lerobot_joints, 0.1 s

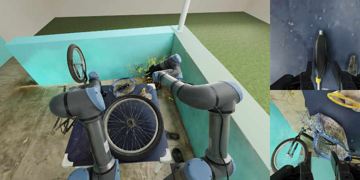R joints -80 -123 -82 -36 128 114, 761 -144 230, 27 67 -69, -96 18 -21, 34. L joints -79 -125 -91 -54 90 -168, 681 305 24, 1 0 -100, 3 100 0, 36. Camera -88 15 969, 67 -4 -74, -7 -100 -2
{"right_j1.pos": -80.3, "right_j2.pos": -123.1, "right_j3.pos": -81.8, "right_j4.pos": -36.0, "right_j5.pos": 127.7, "right_j6.pos": 114.4, "right_grip.pos": 39, "left_j1.pos": -78.5, "left_j2.pos": -125.3, "left_j3.pos": -90.7, "left_j4.pos": -53.7, "left_j5.pos": 89.6, "left_j6.pos": -167.9, "left_grip.pos": 41}

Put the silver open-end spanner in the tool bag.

{"right_j1.pos": -80.3, "right_j2.pos": -123.1, "right_j3.pos": -81.8, "right_j4.pos": -36.0, "right_j5.pos": 127.7, "right_j6.pos": 114.4, "right_grip.pos": 39, "left_j1.pos": -78.4, "left_j2.pos": -124.4, "left_j3.pos": -90.3, "left_j4.pos": -55.1, "left_j5.pos": 89.6, "left_j6.pos": -167.9, "left_grip.pos": 41}
